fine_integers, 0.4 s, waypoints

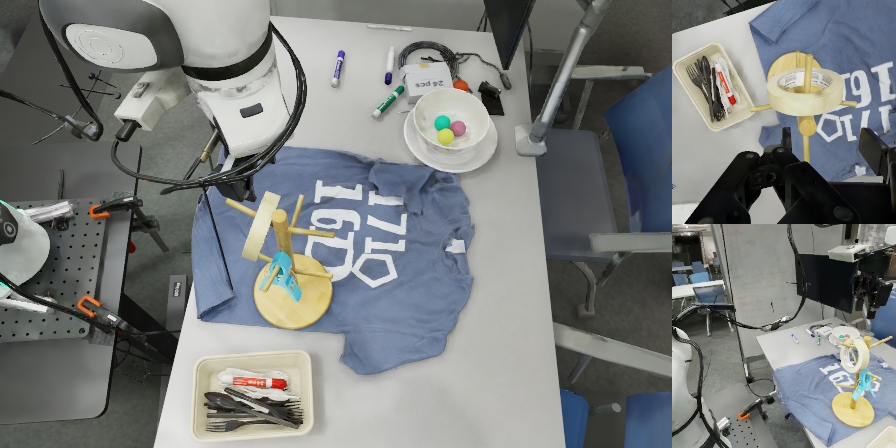R 524 -66 438, 0 0 -100, 42 91 0, 61. Camera 597 -419 997, 4 44 -90, 100 -7 1
52354,-6561,43846,-6746,-30634,15,6063

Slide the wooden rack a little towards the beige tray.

done
